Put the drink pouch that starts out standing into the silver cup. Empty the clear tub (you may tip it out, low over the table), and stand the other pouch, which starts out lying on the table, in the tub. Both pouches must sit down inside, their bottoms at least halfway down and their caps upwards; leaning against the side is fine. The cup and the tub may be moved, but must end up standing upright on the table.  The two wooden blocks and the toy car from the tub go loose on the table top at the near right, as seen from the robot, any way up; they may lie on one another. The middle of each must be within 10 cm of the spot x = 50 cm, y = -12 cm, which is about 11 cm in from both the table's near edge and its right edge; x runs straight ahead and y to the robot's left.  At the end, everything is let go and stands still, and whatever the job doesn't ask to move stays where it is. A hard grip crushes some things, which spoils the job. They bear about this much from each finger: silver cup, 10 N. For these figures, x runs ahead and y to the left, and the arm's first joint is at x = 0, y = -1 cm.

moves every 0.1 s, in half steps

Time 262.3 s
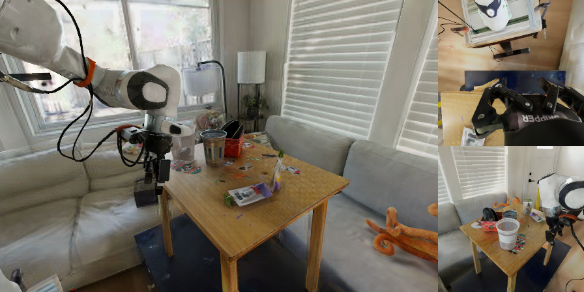C523 R451593383483595473441512580089e403484307

R529466505508494496472
R561430509516488492472
R589398513523482487474
R605376511526478482484
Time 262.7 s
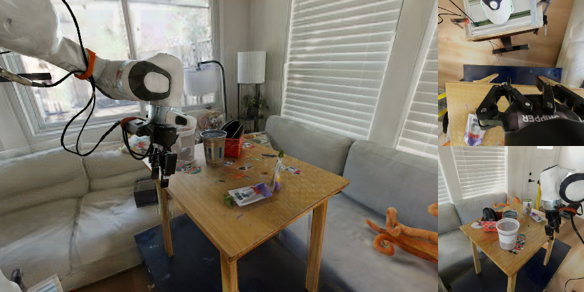C523 R456587385486596478438509578067e402484306

R608370508526478482493
R605372505526476482500
R605374505525476484500
R605378505525476484500
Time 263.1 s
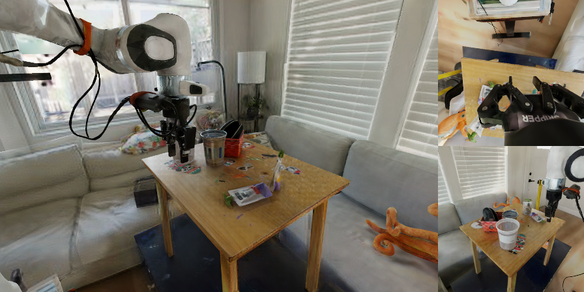C523 R472569387496600491431503572060e399484301

R612386509525476484500
R620394512526476482500
R619420513523478483500
R613446514521480486500
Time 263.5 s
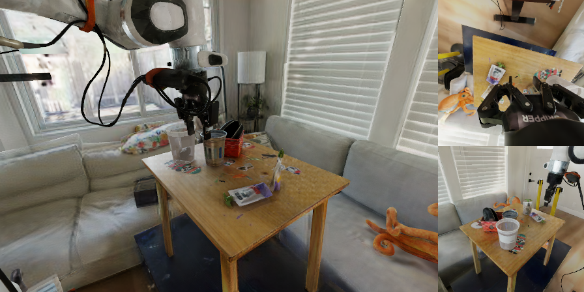C523 R490552389506600507423500563060e400484299

R607466519519482489500
R578482520512486494500
R580492521512486494500
R586496523513486493500
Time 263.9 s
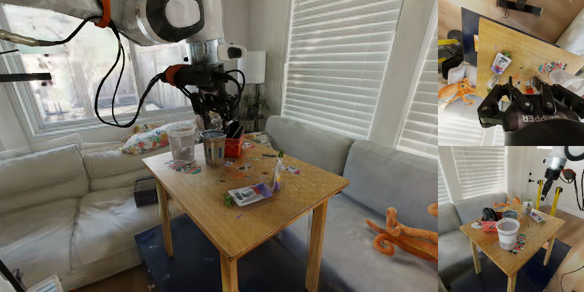C523 R501549390510598514418500558060e404484301

R598498523517484491500
R581498517514488495500
R583500517514488495500
R589502519516486492500
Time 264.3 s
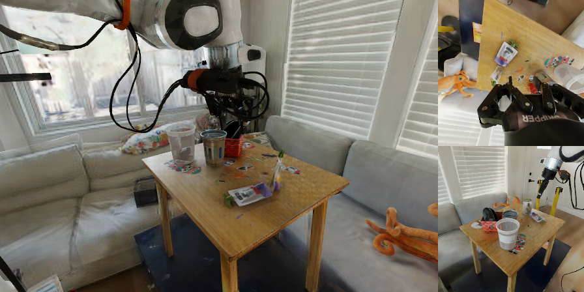C523 R511550392512597521416499554060e409484304

R600504522517486491500
R579504516513488493500
R583506517513488493500
R589506519515486491500
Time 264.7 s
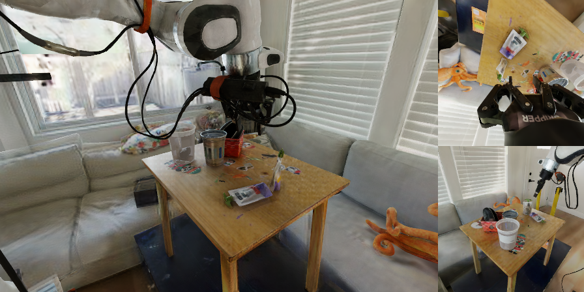C523 R524552394515594530412498548060e414485308

R597506519516486489500
R582506515512488491500
R575506515511490493500
R566502516511490493500
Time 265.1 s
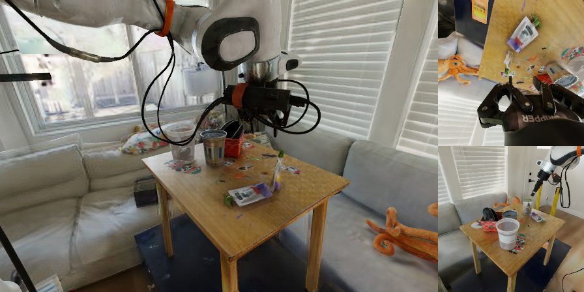C523 R533553395516592535410499544060e419486311

R562500515511490493500
R557500511508492493500
R551500509506494495500
R544498509506494495500
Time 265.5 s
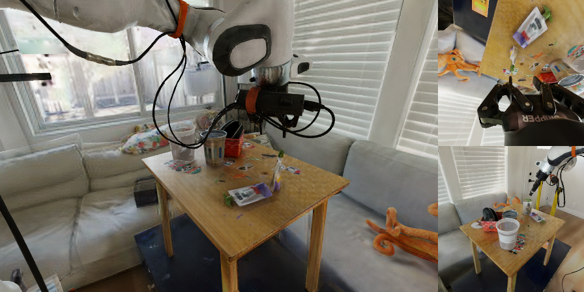C523 R540555397517590539409499541060e423487314

R539498508506494495500
R537496508506494495500
R535496507505496496500
R535496507505496496500
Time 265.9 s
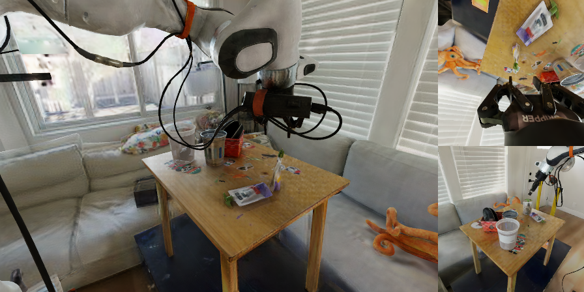C523 R543555397517589542408499539060e426488315

R531496506504496495500
R525496504502496497500
R520496503
R518496503
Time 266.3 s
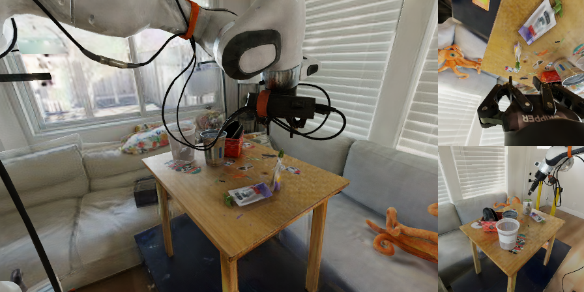C523 R545555398517589542408500539060e427488316

R516494502
R514494501
R512496501
R507498501
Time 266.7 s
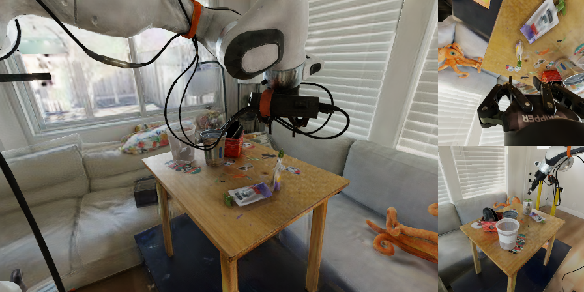C523 R547555398518588543407500538060e428489316

hold
hold
hold
hold
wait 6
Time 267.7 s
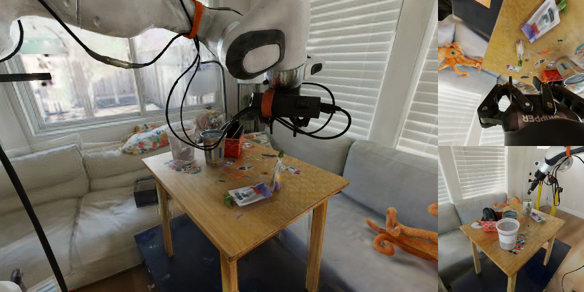C523 R547555398518588543407500538060e428489317

R497524498500486500490
R498548496502474501490
R501572496500474500492
R505588494500482500500
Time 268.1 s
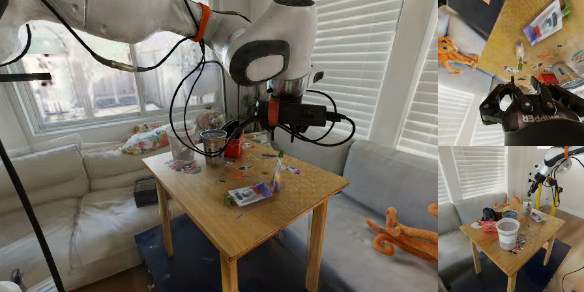C523 R547560398513588545404499528050e430490318

R501582496500490500500
R501568498
R500544500
R500526500
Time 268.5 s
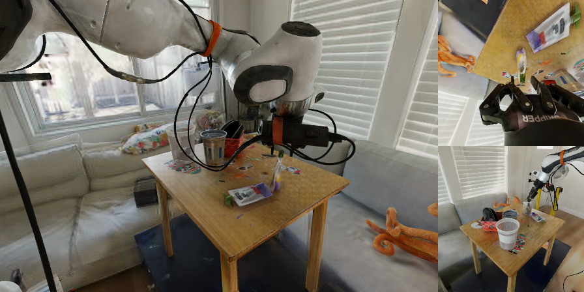C523 R547570398509589546403498524050e433491320

R500512500501502496460
R500506500501502496460
R500506500501502496460
R500506500501502496462
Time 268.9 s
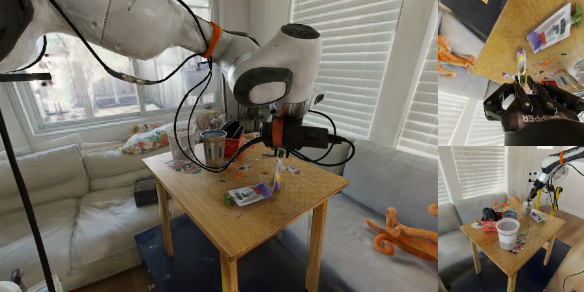C523 R547571398509588546403498524025e433491320

R501506498501502496471
R498506499500500497480
R495506496500500497481
R495506496498500499481
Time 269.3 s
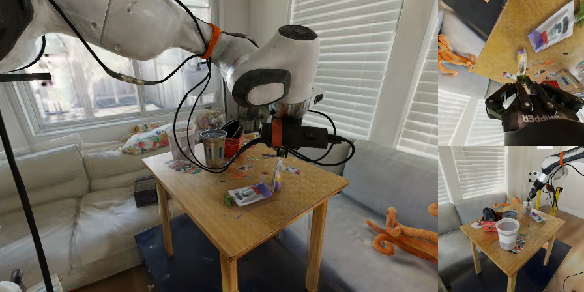C523 R547571398511588546403500524020e433491320

R496506495
R496504495
R498504496
R498504496
R501464506499504502490
R503424515499506502490
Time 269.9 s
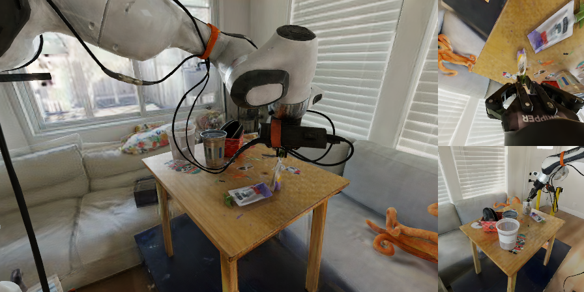C523 R547571398512588546403500524020e433491319

R485390539499520502490
R465362564499530502490
R443350583500538503490
R450386565500530503490
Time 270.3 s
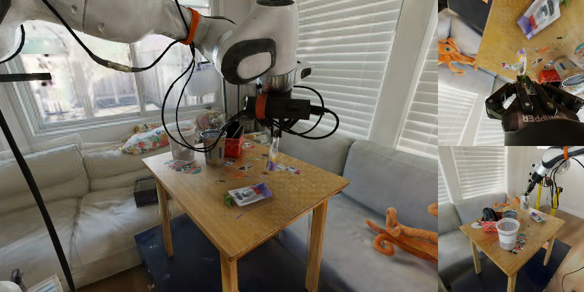C523 R543555406518588544407501536020e428489318

R449392562502532504490
R453392557500536503490
R450378568499542504490
R432374581500546503490
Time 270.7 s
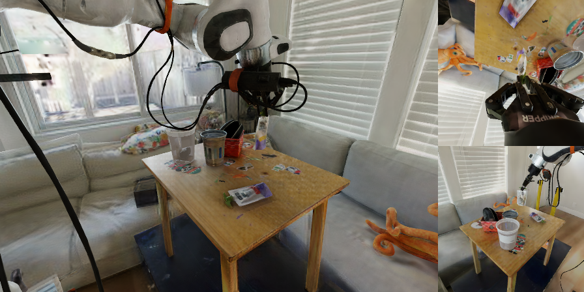C523 R534541416525588540413502550020e422487317

R420378587502550504490
R417412575502546504490
R421442563502544504490
R426466549500540503490
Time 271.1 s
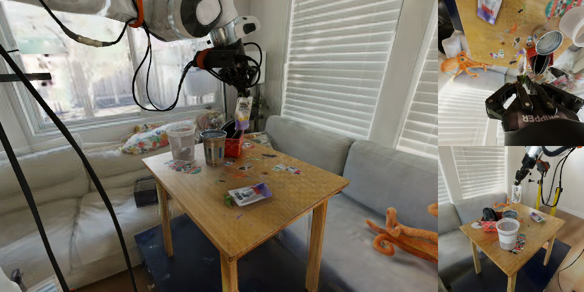C523 R522531428531588536423501564020e419486317

R451476530499532504490
R448488525500530503490
R442494523500530503490
R432500526500532503490
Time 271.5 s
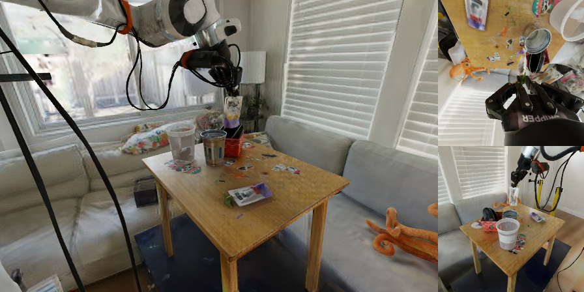C523 R512532435536588531433500574020e417486318

R438498521500528503490
R444498517502526501490
R454494510500524500490
R461494505500522500490
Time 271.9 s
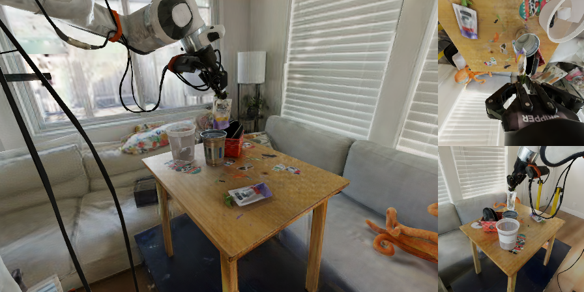C523 R503534439538588528440500580020e415486319

R465492503500520500490
R472490501502520501490
R478486498502518501490
R481486498500516500490
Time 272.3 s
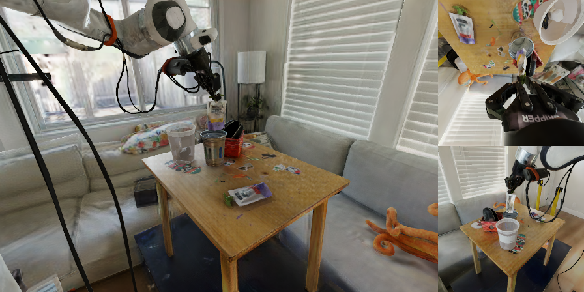C523 R499536441539588527444500583020e414486319

R482484497500516500490
R481486498500516500490
R483486499500516500490
R487484497500514500490
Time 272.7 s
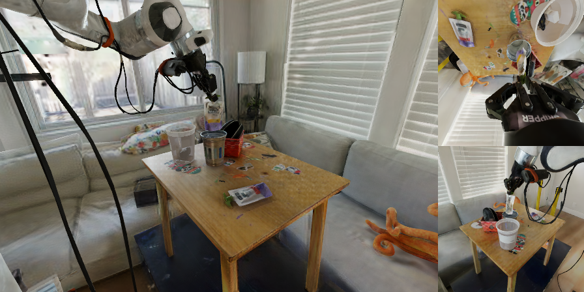C523 R496537442540588525446500584020e414486319

R494482495500512500490
R498482493500510500490
R502482491500510500490
R502480491500510500490
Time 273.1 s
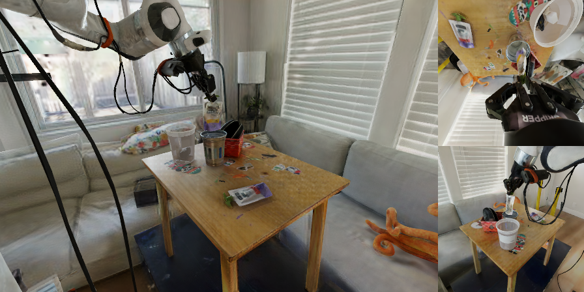C523 R495537443540588525446500584019e413486319

R502480491500510500490
R501480496502508501490
R501484498
R504488501
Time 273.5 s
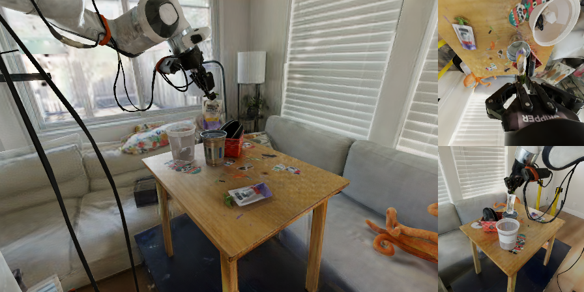C523 R495535441541588524450500587019e413486319

R504496501
R503500502
R502502504
R501504506
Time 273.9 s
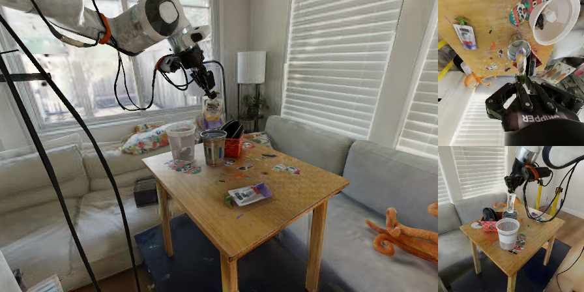C523 R495534441541588524450500587019e413486319

R501504506
R501502506
R502502504
R502502504
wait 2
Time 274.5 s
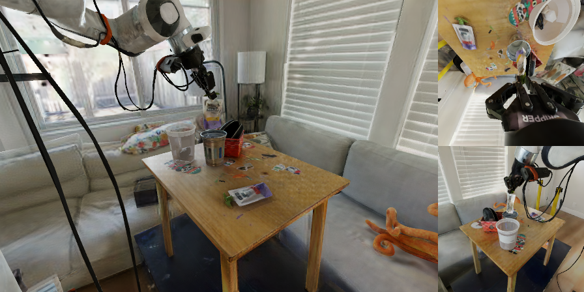C523 R495534442541588523450500587019e413486319

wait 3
R501522498
R504544495
R502574494
R501594496
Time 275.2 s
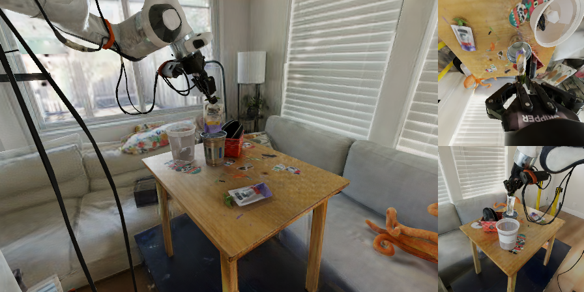C523 R496540442540589523450500587019e414486320

R501578496
R501580493
R502576491
R502566491
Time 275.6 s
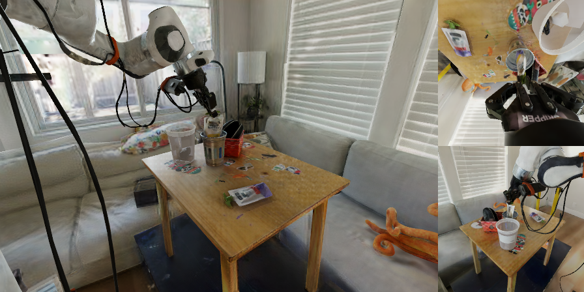C523 R496552442539589522450500587019e415487321

R500562490
R502554491
R502548491
R502540491
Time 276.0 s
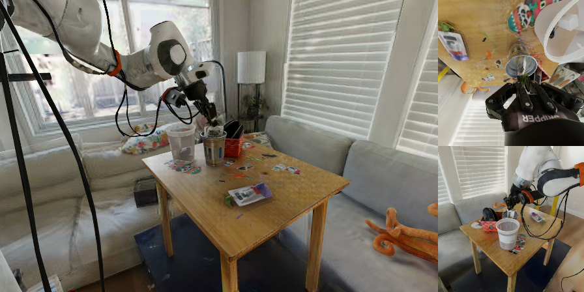C523 R496560442539589522450500587019e415487322

R502528491
R502524491
R503520490
R505522491
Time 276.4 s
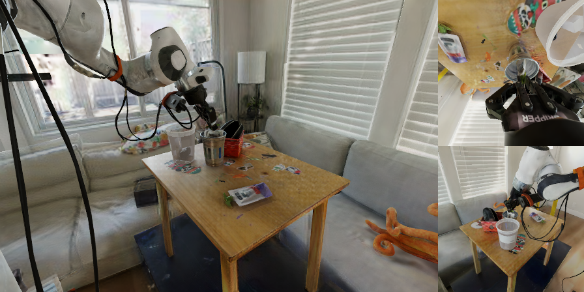C523 R495563442539589522450500587019e416487322

R505524491
R503524492
R503522492
R503516492504500495517
